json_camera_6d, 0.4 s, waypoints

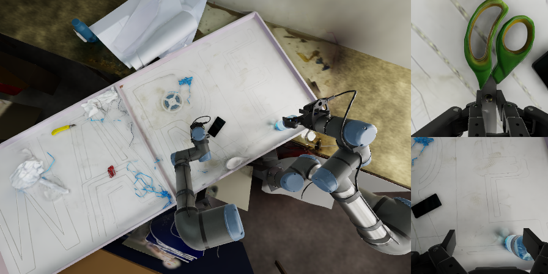R 425 -111 751, -20 -34 92, 90 -42 4, 87. L -36 18 1131, 1 12 99, 96 -27 2, 22. Camera 1149, -1 -11 -99
{"right": {"position": [0.425, -0.111, 0.751], "rotation": [-0.374, -0.840, -0.392, 0.905, -0.423, 0.044], "gripper": 0.087}, "left": {"position": [-0.036, 0.018, 1.131], "rotation": [-0.275, -0.954, 0.115, 0.961, -0.275, 0.023], "gripper": 0.022}}

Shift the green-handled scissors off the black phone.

{"right": {"position": [0.425, -0.111, 0.751], "rotation": [-0.374, -0.840, -0.392, 0.905, -0.423, 0.044], "gripper": 0.087}, "left": {"position": [-0.036, 0.018, 1.136], "rotation": [-0.275, -0.955, 0.114, 0.961, -0.274, 0.023], "gripper": 0.000}}
